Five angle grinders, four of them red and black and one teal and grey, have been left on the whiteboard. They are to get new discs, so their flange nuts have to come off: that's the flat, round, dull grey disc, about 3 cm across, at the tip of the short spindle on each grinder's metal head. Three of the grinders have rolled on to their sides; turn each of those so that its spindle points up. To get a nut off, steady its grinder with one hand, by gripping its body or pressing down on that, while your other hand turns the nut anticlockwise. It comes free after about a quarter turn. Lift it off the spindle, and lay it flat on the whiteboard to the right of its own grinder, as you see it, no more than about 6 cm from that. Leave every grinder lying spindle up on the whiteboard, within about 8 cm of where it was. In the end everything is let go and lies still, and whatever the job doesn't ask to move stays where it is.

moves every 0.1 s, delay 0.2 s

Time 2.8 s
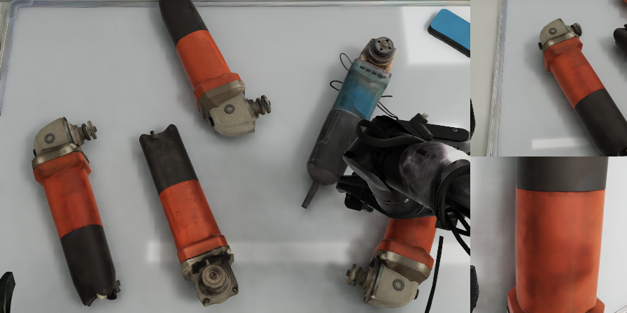C568 R560700312537593497588464467093 L425659283503556583600502496101

hold
hold
hold
hold
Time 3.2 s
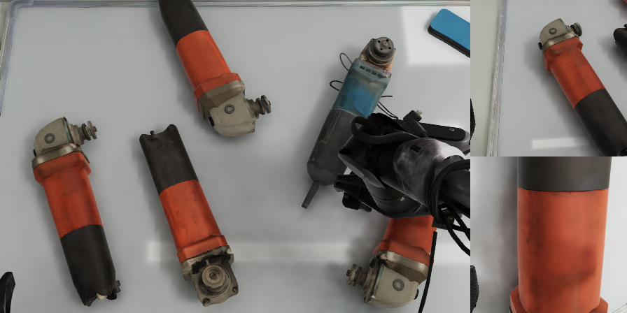C568 R560700312538593496587463467093 L425659283503556583600502496101

hold
hold
hold
hold
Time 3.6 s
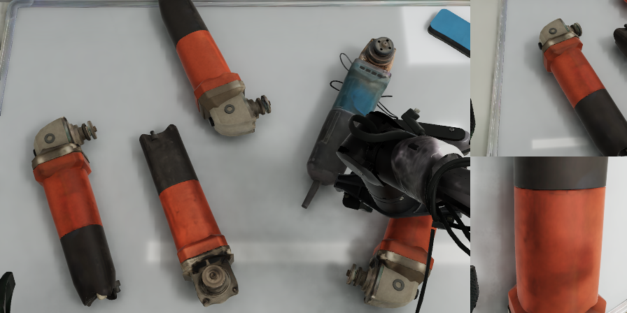C568 R560700312539592495586462466093 L425659283503556583600502496101

R505511497497501497500 L504501505498501499491
R511522495494502495500 L507501509496502498491
R514528495495502495500 L511502515493504497495
R515529496498501497500 L516500520492505495500
R513522498 L519499523492506494500
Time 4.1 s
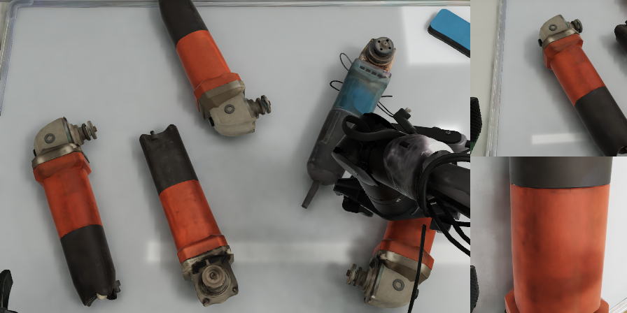C568 R561703311541591490584458467093 L425660285503559581600501495092

R510516500 L520497525492506493500
R507509501501499500491 L520496526492507493500
R505505501501499500491 L520495527492507493500
R505503500500499500489 L520496528492506493500
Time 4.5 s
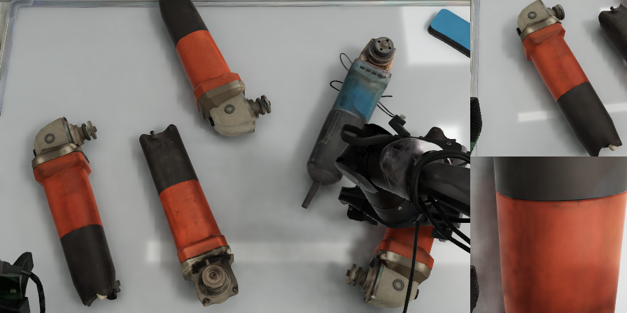C568 R564710309543590488583456466091 L430662291511568572599495490092

R505502500500499500494 L521496528492506492500
R505502500500499500460 L522496527493506492500
R504502500500498500460 L523496527493506492500
R505495500500497500460 L524497526494506493500
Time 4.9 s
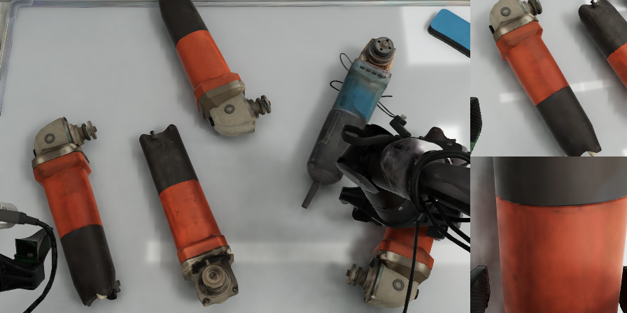C568 R564710310543590488583456466073 L436663298520576562598487484092

R506489501500496500460 L525497525494505494500
R502486504503496506460 L527497522495505495500
R497483506505495511490 L528497521495503495500
R494481509507496515490 L528498520495502496500
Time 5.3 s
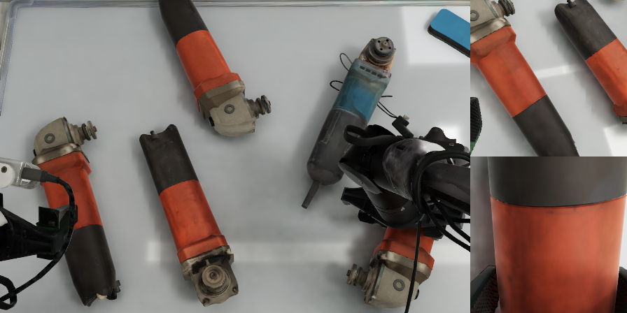C568 R565710309542590489584457466067 L443664305528580553596480479092

R492479511508497517490 L528498520495502497500
R490479512509498518490 L528499519496502497500
R490480512510499518490 L529499519496502497500
R489481512510499517490 L529499518496502497500
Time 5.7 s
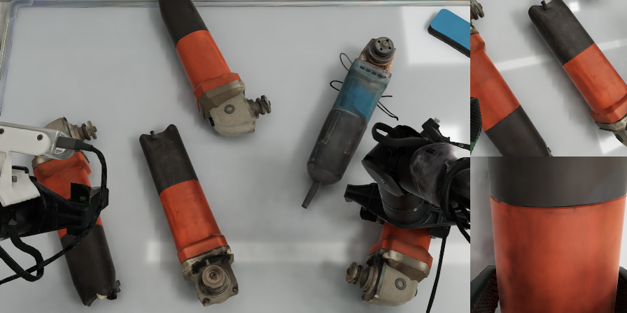C568 R563709310527596494590472466067 L452665310533583545594475477092

R488481514511499518490 L529499518496502497500
R487481516512499518490 L530499518495501497500
R487480519514499519490 L531498518496501497500
R487480520514499519490 L532499517496501497500
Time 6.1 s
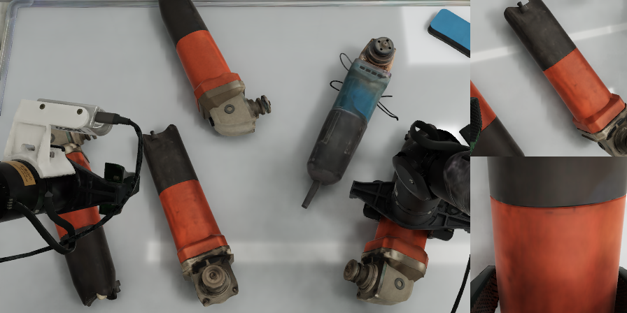C568 R561709310511599498593489465067 L460667315535585538593472476092

R487479522515499519490 L532500517496501498500
R486479523516499519490 L531500517496501498500
R486479524516500519490 L531500517496501498500
R487479524516500519490 L531500516496502498500
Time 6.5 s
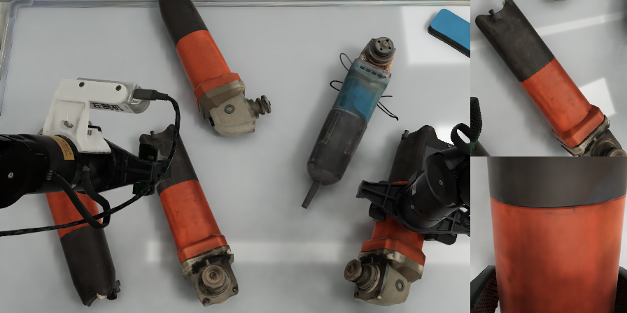C568 R560709310494600502594506465067 L470668319537587532592469476092

R488479524516500519490 L532501515495502497500
R488479523516500519490 L532501513495502497500
R488479523516501518490 L533501511494501497500
R488478521515500518490 L533501510494501497500
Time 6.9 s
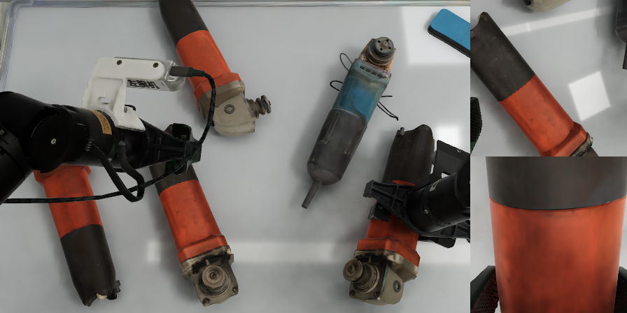C568 R558709311476597508591525466067 L478669325539588528591468476092

R489478519514500519490 L533502510494501497500
R493480518514499519490 L533502510494501497500
R495481515513498519490 L533502510494502498500
R497485513512498519490 L533502510494502498500
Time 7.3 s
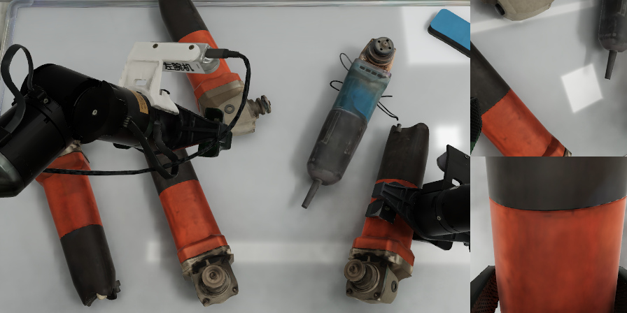C568 R556709312460590515585543469067 L488670329540589522591465476092

R499488512512499518490 L532502509494502497500
R502493511512500516490 L532502509494501497500
R505498510511500514490 L532502509494501497500
R508502504507502511490 L532501508494501497500
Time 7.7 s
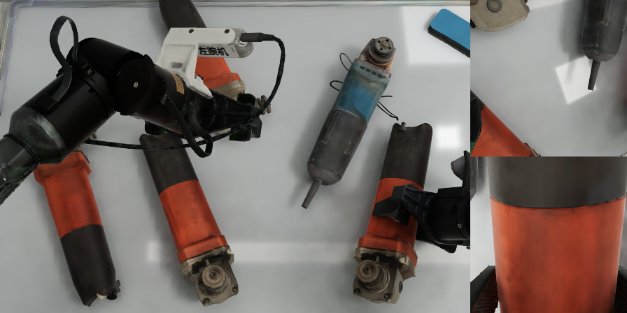C568 R557709312446581521577558473067 L497672333542589517590463476092

R512506499503503507490 L531501507494501497500
R514506496501503503509 L531501507494501497500
R514506493500503500500 L529501506495502497500
R513506494499503498500 L522501503496501498500
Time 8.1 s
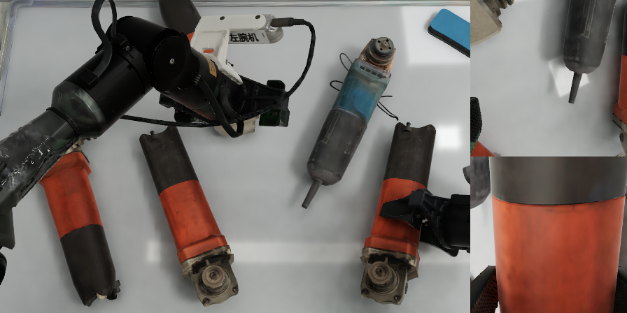C568 R559709312435572526568570476067 L506673337543589512589460477092

R512505493498503497514 L519500502496501498500
R511505493498502497509 L517499501496501498500
R510505493498501497500 L516499501497501498500
R505501494 L515499500497501498500
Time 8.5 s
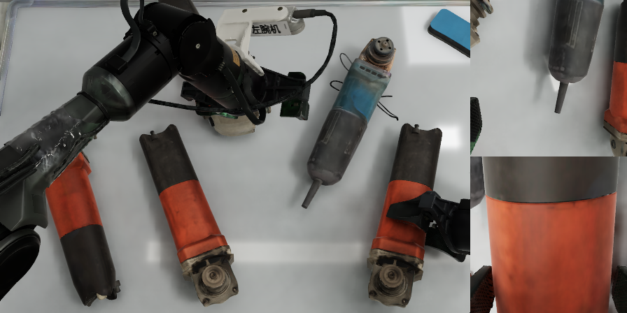C568 R562710311436571528566570473076 L512674340544589508588459478092

R505500496500501500507 L514499500497501498500
R507499497500501500507 L514499500497501498500
R509499498500502500505 L513499500497500498500
R509498499 L513499499498500498500
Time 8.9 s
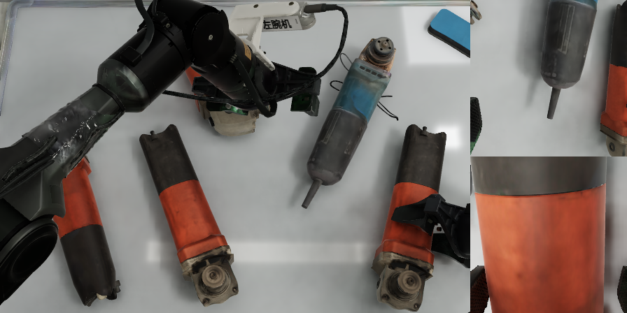C568 R564711309437573528567569471081 L515675341545589506588458478092

R507499499 L510498498
R505500500 L508498497
R504500501 L506498497
R504500501 L506497497
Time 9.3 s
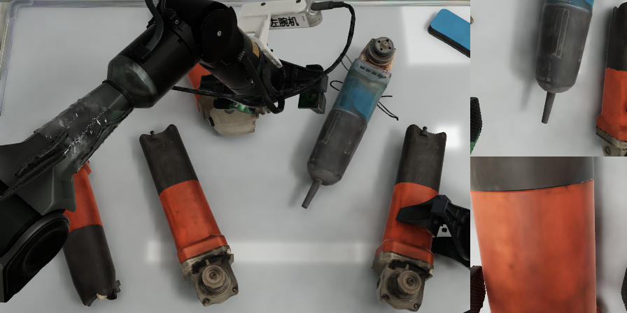C568 R565710309436572528565570469085 L517675342545589505588457479092

R504500501 L506497497
R504500501 L506497497
R504500501 L505498497
R503500501 L503499498
R503500502
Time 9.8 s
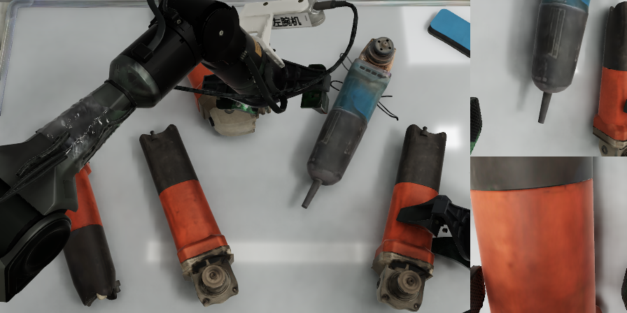C568 R566710308436572528565570470085 L518675342546589505587456479092

R503501502
R502501501
R502501501
R502501501
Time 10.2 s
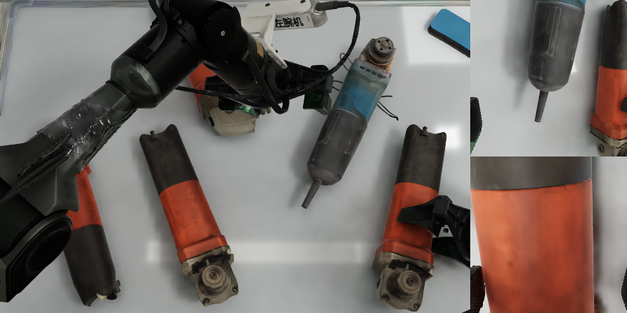C568 R566710308436572528565569470085 L519675341546589504587456479092

R502501501
hold
R498495503501500499514
R494490504501500499514
R500482500500501499508 L506503496499501500500
R506477494498501499500 L513507493498501500500
R506474489495503498500 L521511489497502500500
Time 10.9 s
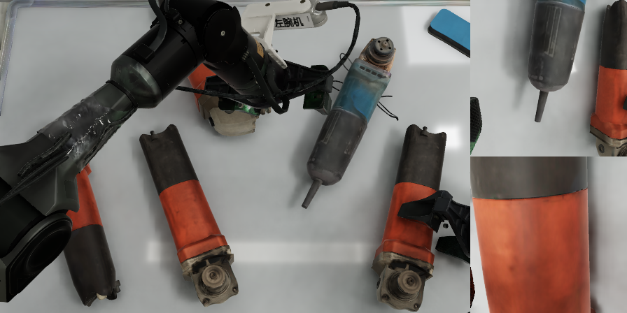C568 R567709310440574530568567470098 L519675341546589504587456479092

R503473486492505497500 L525513486497502501500
R495475484489508496500 L526513485497502501500
R489479483488509495500 L526513486497502501500
R484482482488509495493 L523512488497502501500
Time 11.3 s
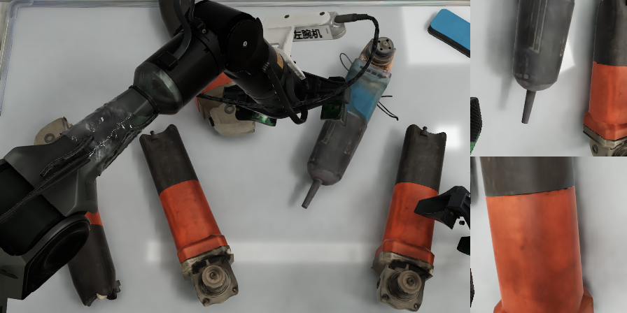C568 R573702308449580531571560464098 L525678338546589501587455478092

R483485482489509494493 L521512489498502501500
R485487484490509494482 L520511489498502501500
R487489484490509493485 L519511489
R488490485490509493478 L519511489499501500500
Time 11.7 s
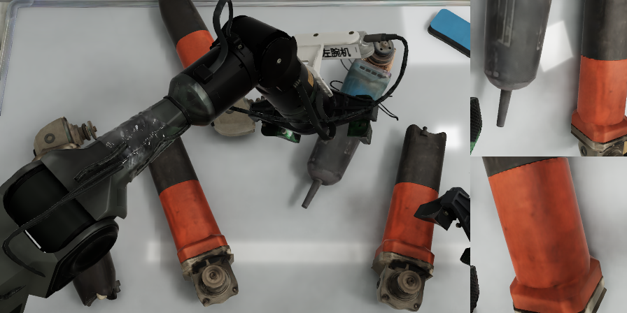C568 R570697303460588527572548450089 L534683333545589497587455478092

R489490485491509493485 L518511489
R489491484491509493480 L519511491499501500500
R489492483491509493487 L520510492
R490492482490509493493 L520510492500500498500
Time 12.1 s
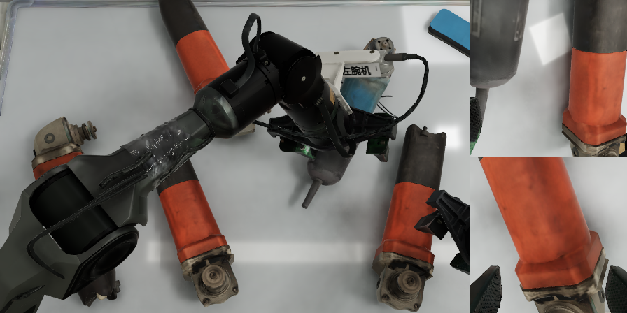C568 R567693299471593523570537439061 L540687329544589493587455478092

R490493480490510493500 L519511490
R490493478490510492500 L520512490
R491494478490510491500 L522511490501500498500
R491495478489511490500 L523512489501500497500
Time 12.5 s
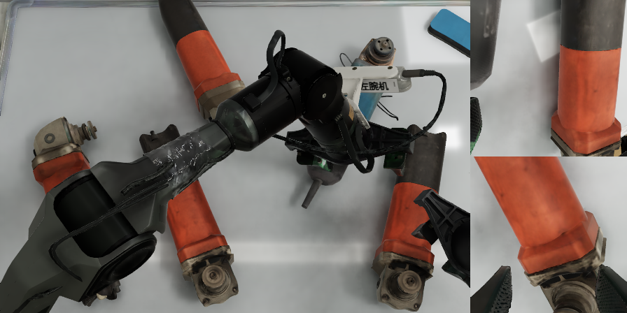C568 R564690297481596520566527430051 L545691325545589492586455477092

R492496478490512490500 L522511490501500497500
R496498482492509492500 L516507494
R497501483492508492500 L514506495
R496503484492506491500 L513505496
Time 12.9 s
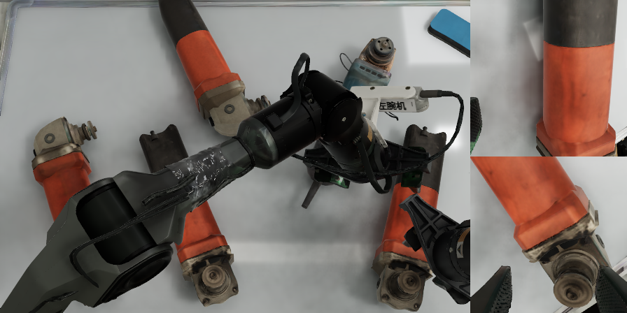C568 R560687292491598516560519422051 L552695321546589491586454477092

R495504484492506491500 L514504496501499497500
R497503486493506491500 L512504496
R500503488494505493500 L509502498
R501503489495504493500 L508502499
